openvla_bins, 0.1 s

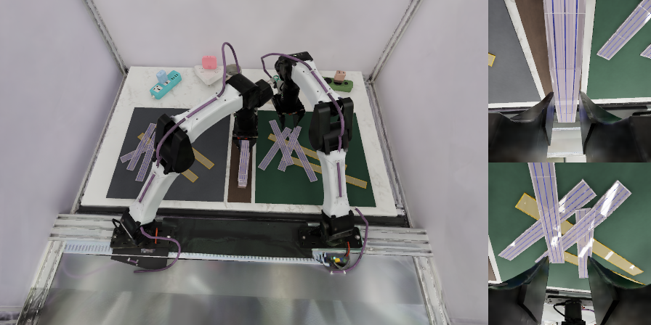R 165 -144 968, 1 50 87, 97 -21 11, 44. L 3 -54 900, 2 47 88, 100 7 -6, 27. Camera 866, -1 -49 -87

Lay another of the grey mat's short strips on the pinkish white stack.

128 128 128 128 128 128 134 128 131 132 127 127 128 51
